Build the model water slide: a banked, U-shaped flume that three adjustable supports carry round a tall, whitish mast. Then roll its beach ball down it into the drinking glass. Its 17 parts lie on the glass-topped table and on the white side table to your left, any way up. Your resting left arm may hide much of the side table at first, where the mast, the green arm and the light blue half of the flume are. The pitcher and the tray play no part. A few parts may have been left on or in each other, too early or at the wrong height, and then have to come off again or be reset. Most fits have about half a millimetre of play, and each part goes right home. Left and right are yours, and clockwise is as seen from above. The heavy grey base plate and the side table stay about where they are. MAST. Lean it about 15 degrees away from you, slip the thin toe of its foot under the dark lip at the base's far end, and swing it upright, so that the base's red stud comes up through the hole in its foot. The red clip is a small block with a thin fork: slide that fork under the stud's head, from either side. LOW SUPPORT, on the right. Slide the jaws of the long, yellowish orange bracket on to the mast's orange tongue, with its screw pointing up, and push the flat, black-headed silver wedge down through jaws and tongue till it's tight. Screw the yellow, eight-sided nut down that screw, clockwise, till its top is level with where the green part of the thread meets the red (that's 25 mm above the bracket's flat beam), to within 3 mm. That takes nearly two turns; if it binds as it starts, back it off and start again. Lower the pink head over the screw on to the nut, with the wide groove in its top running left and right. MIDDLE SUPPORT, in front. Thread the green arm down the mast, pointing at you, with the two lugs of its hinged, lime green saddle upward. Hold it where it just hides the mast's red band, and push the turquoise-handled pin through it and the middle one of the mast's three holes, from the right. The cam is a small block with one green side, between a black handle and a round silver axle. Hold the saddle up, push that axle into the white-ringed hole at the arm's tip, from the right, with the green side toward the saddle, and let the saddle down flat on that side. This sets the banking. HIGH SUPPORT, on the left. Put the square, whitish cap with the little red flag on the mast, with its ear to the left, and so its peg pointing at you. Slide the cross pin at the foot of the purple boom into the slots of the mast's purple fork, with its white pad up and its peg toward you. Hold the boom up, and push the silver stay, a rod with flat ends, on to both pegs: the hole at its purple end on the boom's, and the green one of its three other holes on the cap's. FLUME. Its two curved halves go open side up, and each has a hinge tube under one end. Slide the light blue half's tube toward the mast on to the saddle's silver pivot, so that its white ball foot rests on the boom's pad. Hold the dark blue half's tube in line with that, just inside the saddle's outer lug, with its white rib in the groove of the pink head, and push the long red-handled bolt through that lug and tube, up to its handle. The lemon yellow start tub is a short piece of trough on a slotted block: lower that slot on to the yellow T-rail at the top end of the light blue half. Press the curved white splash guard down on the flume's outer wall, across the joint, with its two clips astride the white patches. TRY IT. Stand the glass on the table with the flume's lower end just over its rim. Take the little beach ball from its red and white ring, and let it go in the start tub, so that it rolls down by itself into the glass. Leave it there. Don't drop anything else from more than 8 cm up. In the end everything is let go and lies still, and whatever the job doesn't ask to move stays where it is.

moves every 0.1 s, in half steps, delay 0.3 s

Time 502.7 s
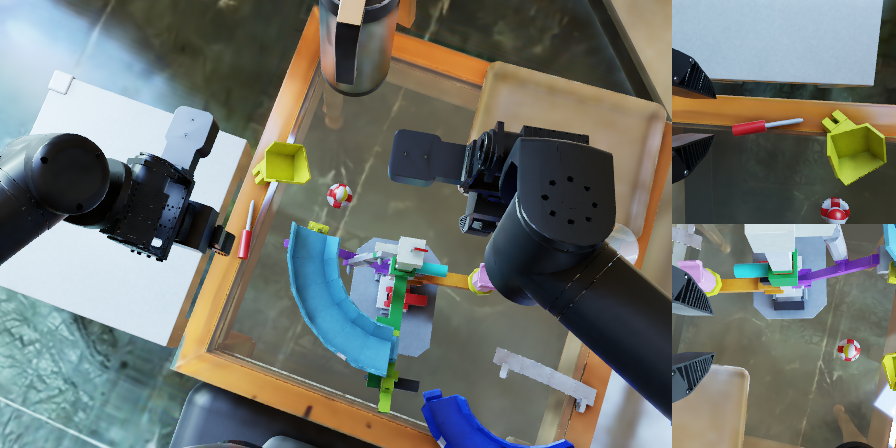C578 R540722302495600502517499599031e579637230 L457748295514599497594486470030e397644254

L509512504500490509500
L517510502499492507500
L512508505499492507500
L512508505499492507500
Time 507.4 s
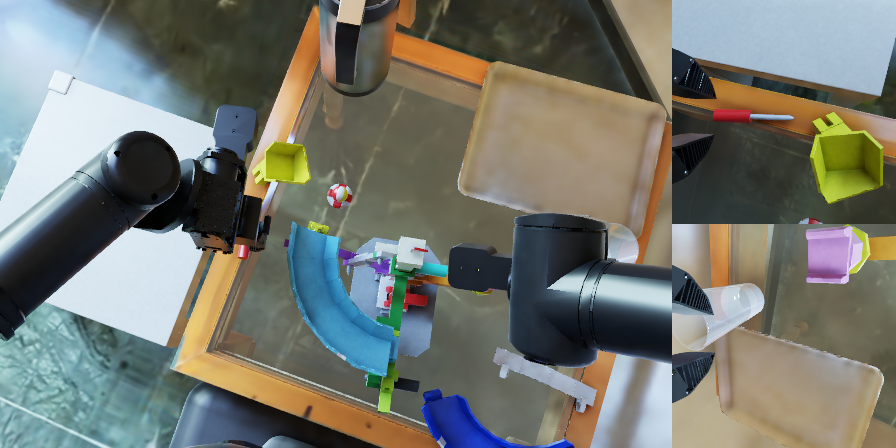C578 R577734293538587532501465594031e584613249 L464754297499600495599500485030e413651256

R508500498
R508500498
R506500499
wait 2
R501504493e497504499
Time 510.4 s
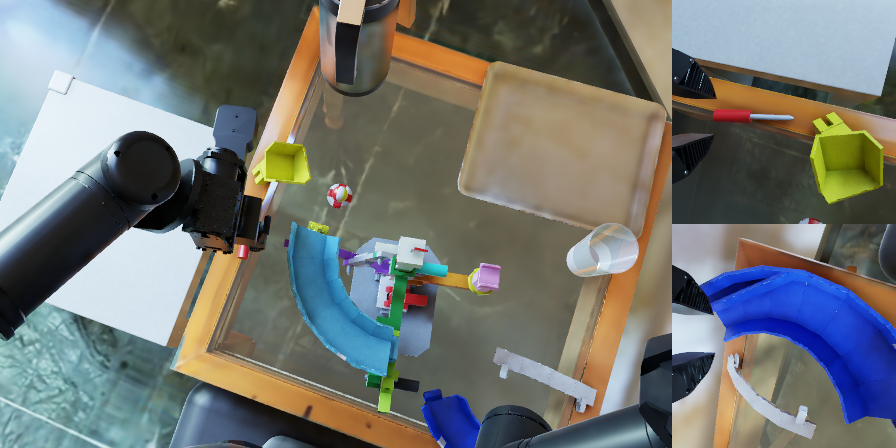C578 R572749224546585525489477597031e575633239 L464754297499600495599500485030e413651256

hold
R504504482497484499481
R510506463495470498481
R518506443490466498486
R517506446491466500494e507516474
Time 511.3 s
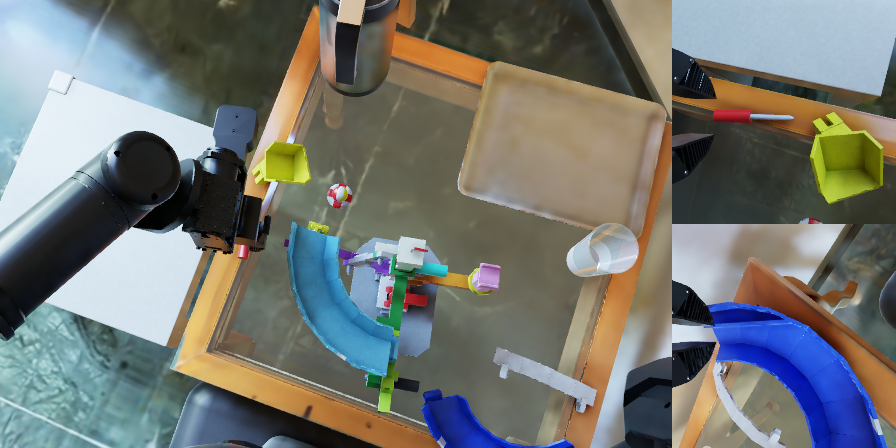C578 R572751217537587533464480591013e574636235 L464754297499600495599500485030e413651256

R510520506
R513518507e511504486
R509512504e516504483
R514510497
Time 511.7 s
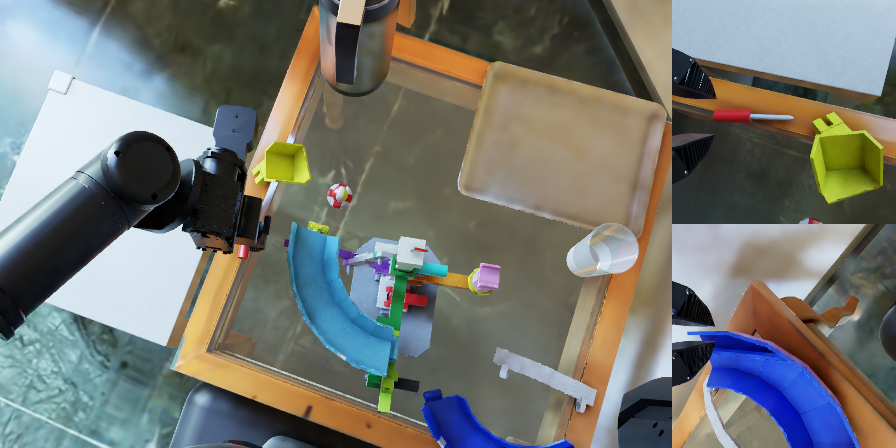C578 R576755213535587534457483589012e574639233 L464754297499600495599500485030e413651256

R513510500
R514512502
R513512503
R508508503e510502488
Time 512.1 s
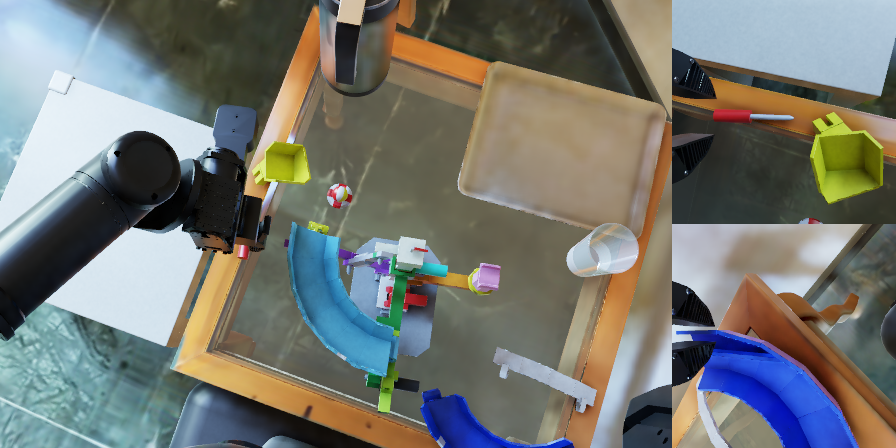C578 R577758215535587534457483588012e574639231 L464754297499600495599500485030e413651256

R504504500499500498488e511500487
R510500493499504498488
R509500495499502498494
R512500496
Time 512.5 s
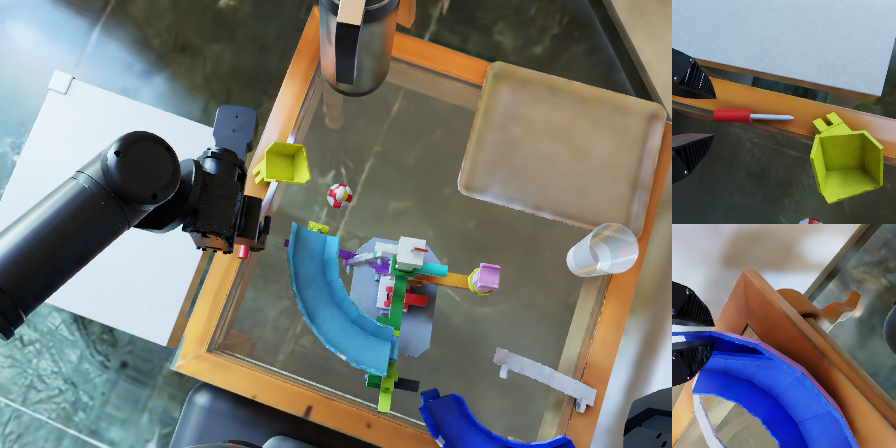C578 R577760216535587535456483588009e574640230 L464754297499600495599500485030e413651256

R509500495
R507498496
R505500497
hold
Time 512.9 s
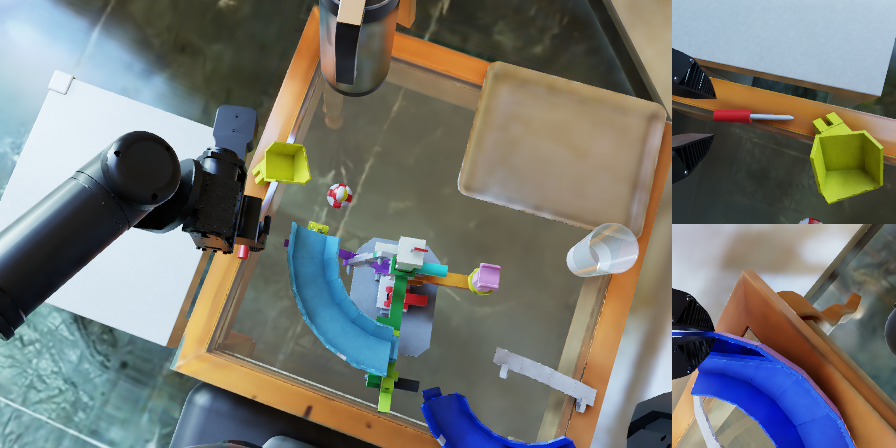C578 R578760215535587534457483588004e575640229 L464754297499600495599500485030e413651256

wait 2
R500482500e506490512
R498448501e509474531
R497440504e510468537
R496468506e504482521
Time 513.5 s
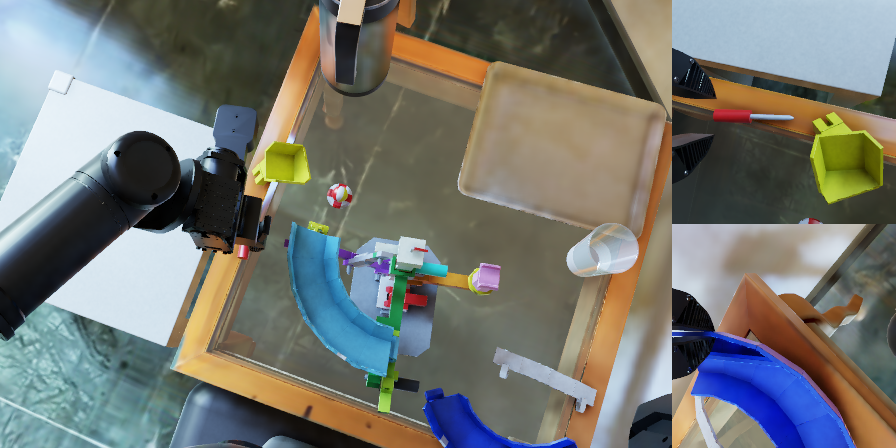C578 R578759215536587534457484589004e575640230 L464754297499600495599500485030e413651256

R494492505
R493500504
R493500504
R493500504
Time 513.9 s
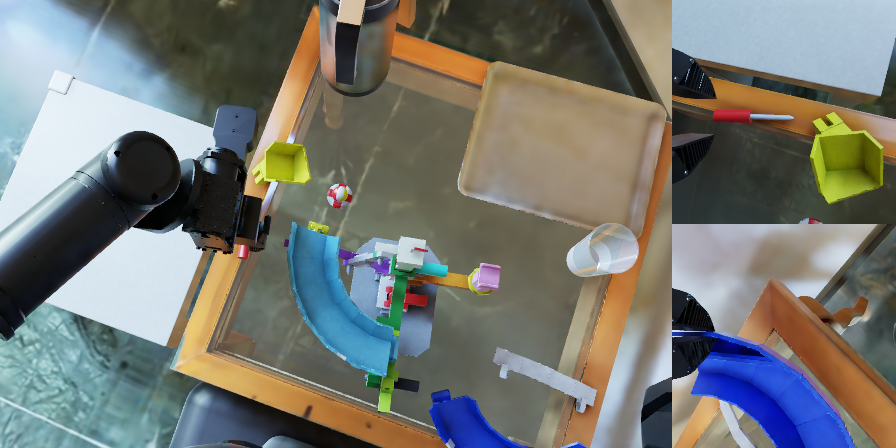C578 R579751214537587533457484589004e577636234 L464754297499600495599500485030e413651256

R495500503
R496500502
hold
hold
hold
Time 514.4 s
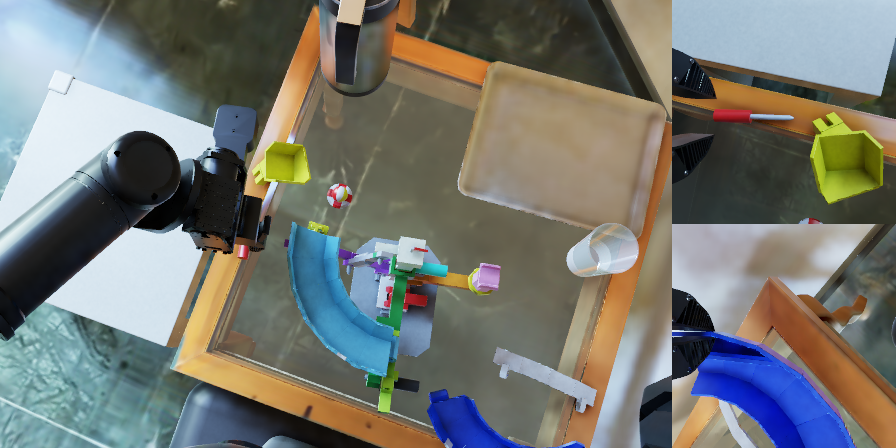C578 R578751215536587534457484589004e577636234 L464754297499600495599500485030e413651256

hold
L500524500
L498542501497500499500
L496542497
L496524502
L499520498
L499522498
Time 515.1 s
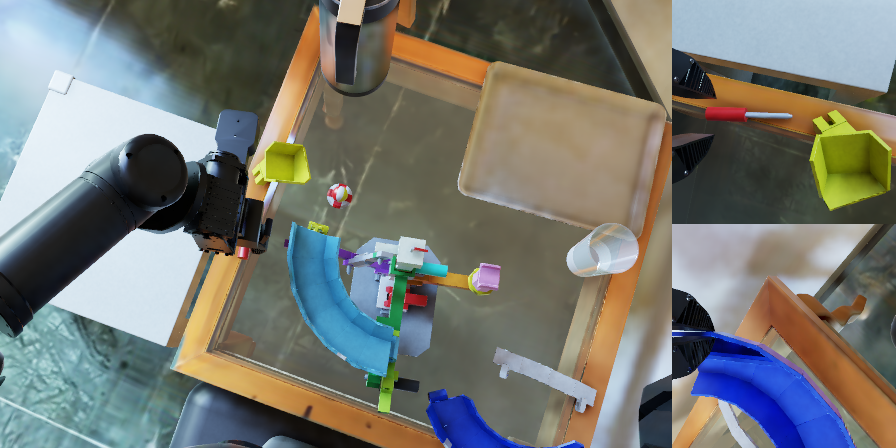C578 R578751215536587534457483589004e577636234 L464759297500600494599499485030e415651257

L498522496
L499516498
L500512500
L500514500
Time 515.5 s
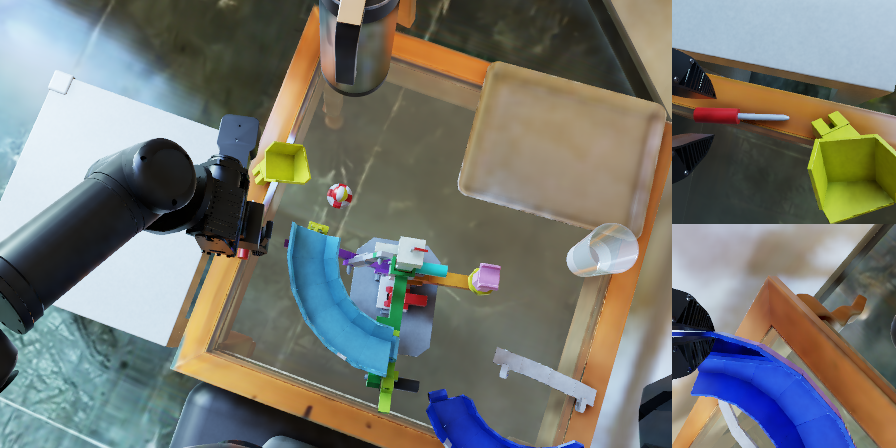C578 R578751215536587534457483589004e577636234 L464764297500600494599499485030e418651259

L499514498
L499514498
L498510501
L498504501500500500469
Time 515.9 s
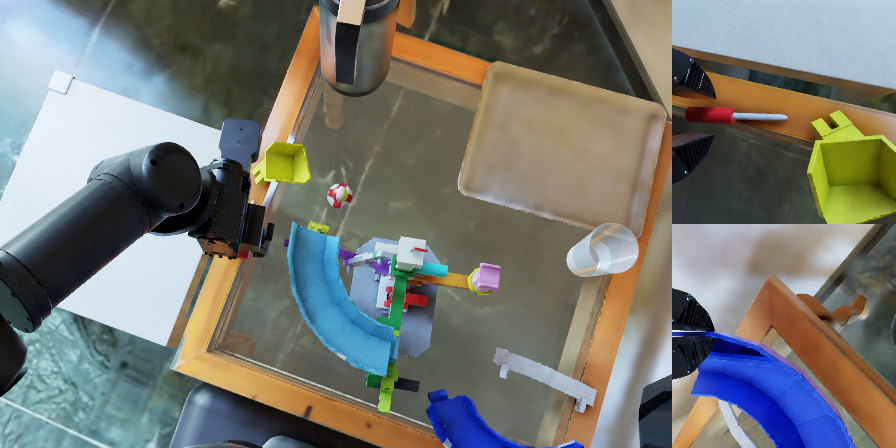C578 R578751215536587534457483589004e577636234 L464767297500600494599499485030e420651259

L498502501500498500469
L500502500500500500479
L499500498500500500486
L499500498500500500486
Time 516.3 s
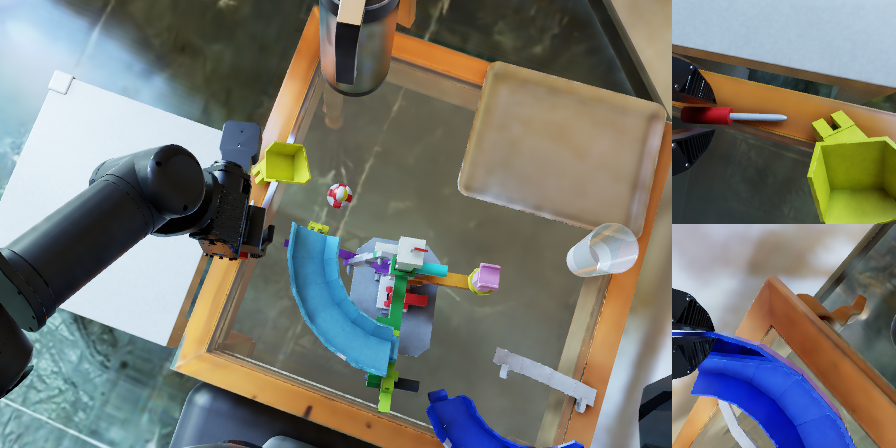C578 R578751215536587534457483589004e577636234 L464768296500600493599499485018e421651260

L497502499500500500486
hold
hold
hold
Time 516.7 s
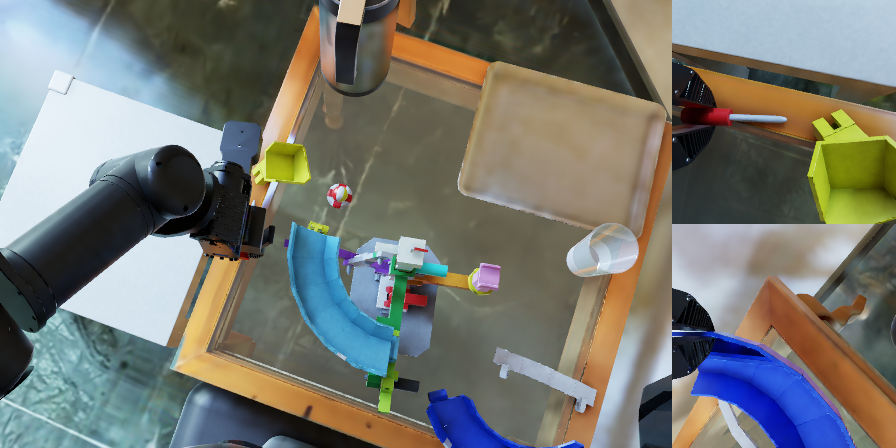C578 R578751215536587534457483589004e576634236 L464768296500600493599499485015e420651259

hold
R483498502487502509498 L498472501
R469496505473504518498 L500444500
R466488513475500517498 L510440479499496494490
R472482503478498514498e518452531 L517450455495492489490
R475486495479498511498e528462515 L515462450493492490490
R481482494480500510498 L516464452495490491490
R476482497480498510498 L516464444495488489490
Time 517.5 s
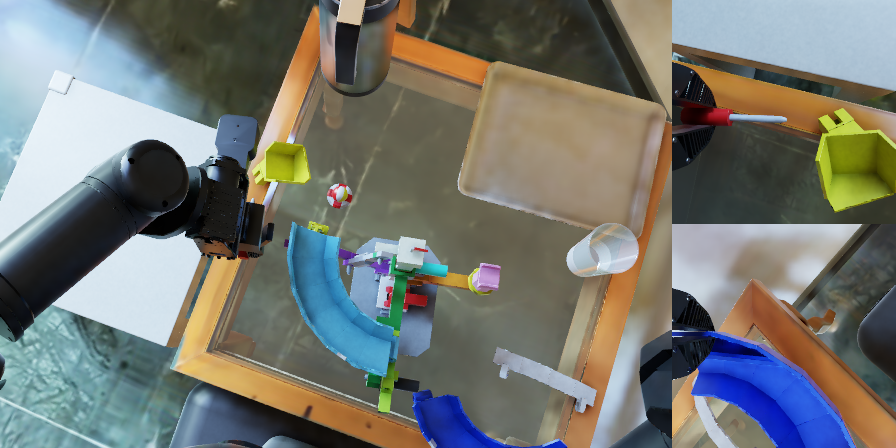C578 R572750215527595518459494591004e576627244 L465758294502600492599497488015e414651255

R476480497480494510498 L517466437494488488490
R484488499488494508498e521478501 L507480465497494495490
R490490503489492505498e527480495 L510478463496494493490
R485488497484492508498 L518466452495492489490
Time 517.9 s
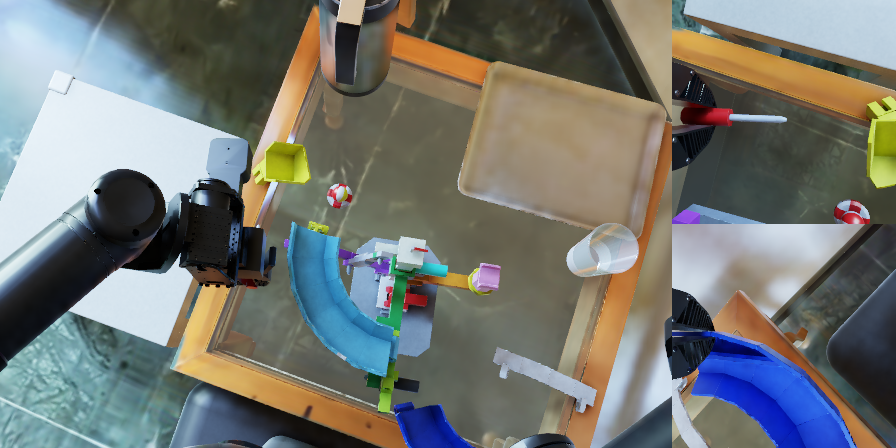C578 R567747213519598504457505590004e578619249 L469751282510599488599489496015e408652246

R474486507484488513498 L517464437492492488490
R489492505492492506498e513480503 L510478463495494494490
R488492511494490505498e521484496 L511478465495496494490
R479488507489488510498 L522468455494494488490
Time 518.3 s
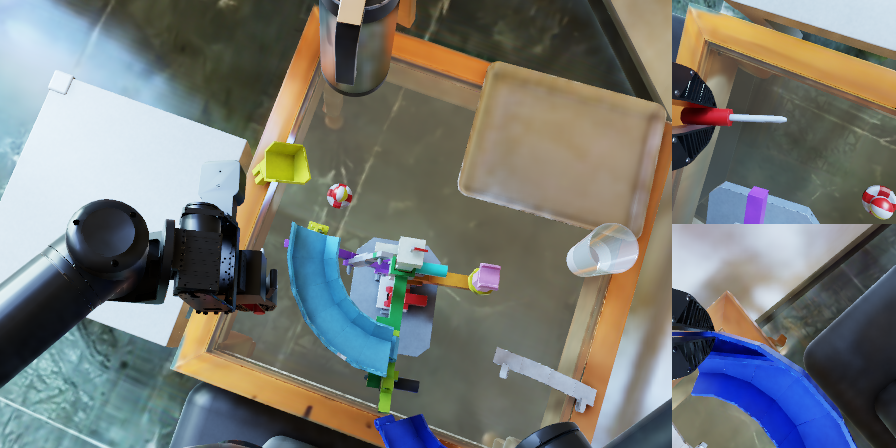C578 R562745214512599494451511586004e580614251 L473745273517597485598483502015e404652238

R472486519491484514498 L526464442493496486490
R487492514495488507498 L513478464494498492490
R487492518496488506498e520486494 L517476467494498492490
R478490523496482509498e523480493 L523468457494498488490
